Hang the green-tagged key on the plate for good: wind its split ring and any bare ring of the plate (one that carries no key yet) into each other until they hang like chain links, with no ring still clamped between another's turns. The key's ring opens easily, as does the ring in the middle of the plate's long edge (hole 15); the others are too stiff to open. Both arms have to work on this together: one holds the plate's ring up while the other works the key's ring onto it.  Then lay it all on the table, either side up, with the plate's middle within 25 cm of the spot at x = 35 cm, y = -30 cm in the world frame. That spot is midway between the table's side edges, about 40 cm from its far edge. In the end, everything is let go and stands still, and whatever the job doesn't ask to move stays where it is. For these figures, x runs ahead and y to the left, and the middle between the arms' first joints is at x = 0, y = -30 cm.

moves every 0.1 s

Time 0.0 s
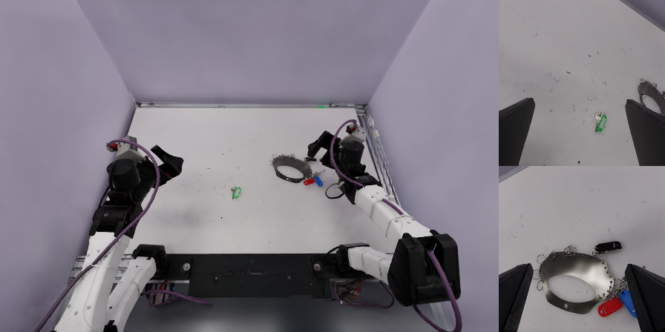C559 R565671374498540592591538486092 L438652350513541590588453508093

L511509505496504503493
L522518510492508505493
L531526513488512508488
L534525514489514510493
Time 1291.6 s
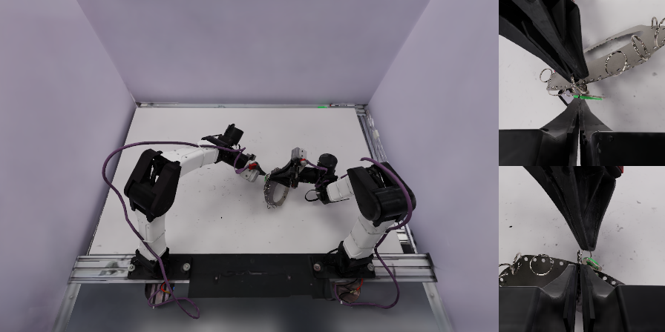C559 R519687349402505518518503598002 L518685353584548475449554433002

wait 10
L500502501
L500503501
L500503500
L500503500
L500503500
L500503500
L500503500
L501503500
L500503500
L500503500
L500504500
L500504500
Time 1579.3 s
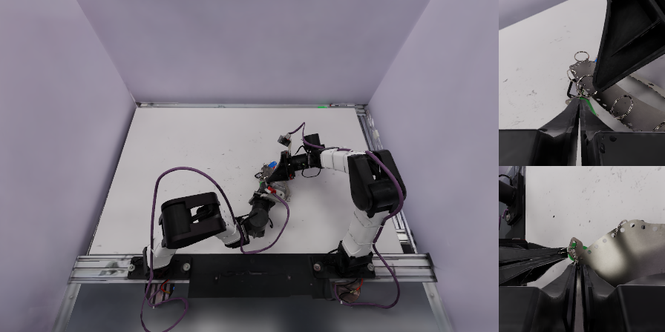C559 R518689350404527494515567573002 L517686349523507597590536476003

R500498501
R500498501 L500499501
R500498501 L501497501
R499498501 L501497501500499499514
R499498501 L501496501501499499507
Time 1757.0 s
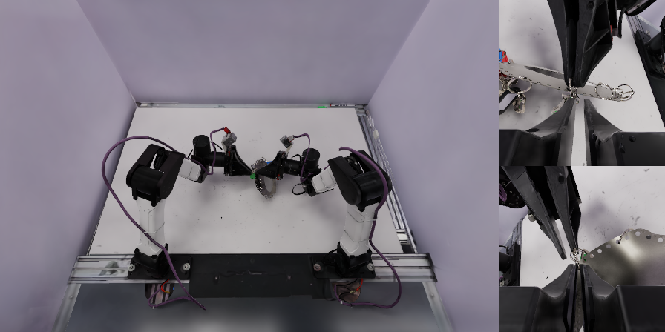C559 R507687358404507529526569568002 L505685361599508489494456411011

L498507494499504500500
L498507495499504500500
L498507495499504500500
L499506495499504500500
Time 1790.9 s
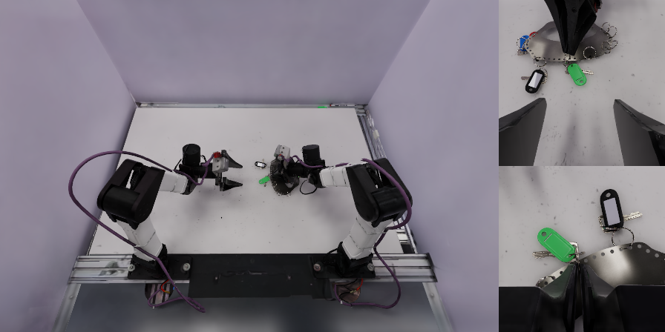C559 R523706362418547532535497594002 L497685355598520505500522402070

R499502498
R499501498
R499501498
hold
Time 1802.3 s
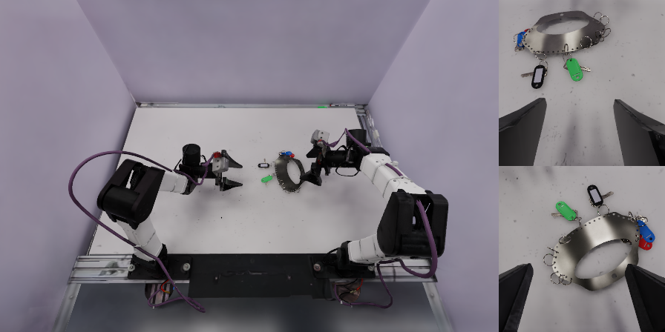C559 R548678356417547530533499594092 L497685355598520505500522403070

done
